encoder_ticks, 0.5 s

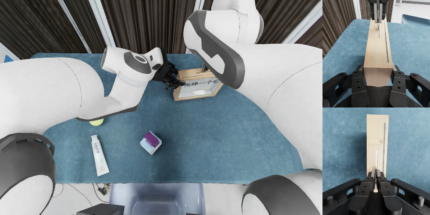R joints 6 24 3 -91 -1 114 38, 663 -147 257, -2 -1 -100, -96 -28 2, 2. L joints 5 27 -24 -111 -74 143 75, 636 -53 198, 22 -79 -58, -96 -27 0, 41. Camera 222 -7 835, 39 3 -92, 10 -99 1
2118,2324,2081,1013,2032,3346,2485,2,2102,2350,1778,783,1205,3677,2900,41

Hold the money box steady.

2120,2334,2080,1016,2031,3365,2498,0,2101,2355,1779,786,1206,3677,2898,1
